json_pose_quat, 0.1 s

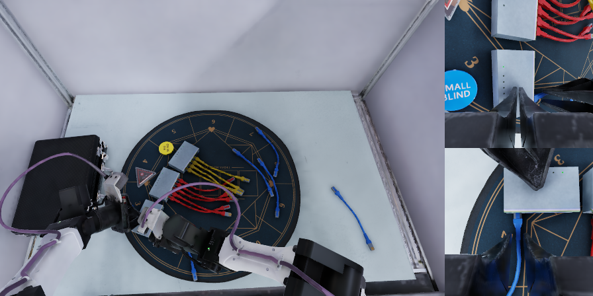R 207 204 28, 26 76 -59, 94 -33 0, 15. L 257 267 45, 49 -58 -66, -27 -81 51, 0. Camera 63 48 837, 47 -2 -88, 0 -100 2
{"right": {"position": [0.207, 0.204, 0.028], "rotation": [0.262, -0.728, -0.516, -0.366], "gripper": 0.015}, "left": {"position": [0.257, 0.267, 0.045], "rotation": [0.299, 0.908, -0.056, 0.287], "gripper": 0.000}}

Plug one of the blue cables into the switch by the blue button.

{"right": {"position": [0.205, 0.199, 0.039], "rotation": [0.262, -0.729, -0.516, -0.367], "gripper": 0.021}, "left": {"position": [0.239, 0.270, 0.030], "rotation": [0.280, 0.928, -0.040, 0.244]}}
